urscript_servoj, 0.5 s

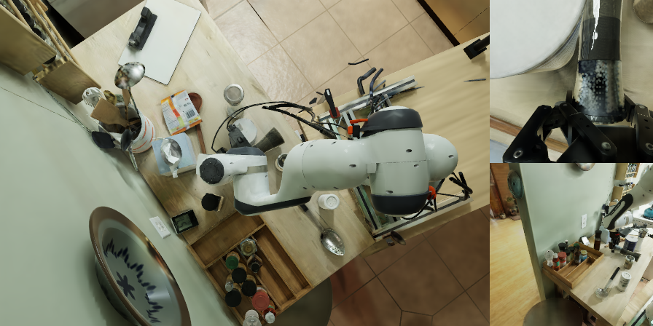R joints 7 12 -27 -134 -1 135 -32, 432 -186 36, -22 -6 -97, -20 98 -1, 64. Camera 456 -68 1343, -4 -9 -100, -92 40 0
servoj([0.1175, 0.2044, -0.4709, -2.3351, -0.0093, 2.3606, -0.5640])
rq_move(69)

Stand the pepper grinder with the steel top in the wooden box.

servoj([0.1341, -0.0017, -0.4821, -2.3078, -0.0975, 2.1463, -0.4990])
rq_move(185)
